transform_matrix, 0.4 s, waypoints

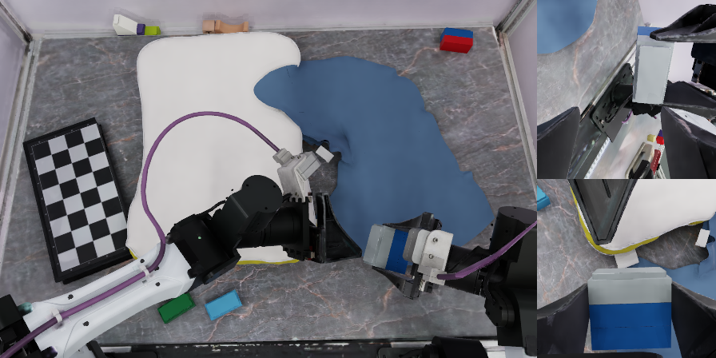R 185 -185 204, 37 85 -37, 93 -30 23, 64. L 192 -123 192, 13 -91 -40, -29 -42 86, 67. Camera 57 -14 884, 34 1 -94, -2 -100 -1
right matrix: -0.084 0.927 0.366 0.185 0.427 -0.298 0.854 -0.185 0.900 0.228 -0.371 0.204; gripper: 0.064
left matrix: 0.947 -0.294 0.130 0.192 -0.006 -0.421 -0.907 -0.123 0.321 0.858 -0.400 0.192; gripper: 0.067

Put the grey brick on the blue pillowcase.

right matrix: -0.084 0.926 0.367 0.185 0.428 -0.299 0.853 -0.185 0.900 0.229 -0.372 0.204; gripper: 0.023
left matrix: 0.937 -0.314 0.153 0.200 0.031 -0.361 -0.932 -0.139 0.348 0.878 -0.328 0.213
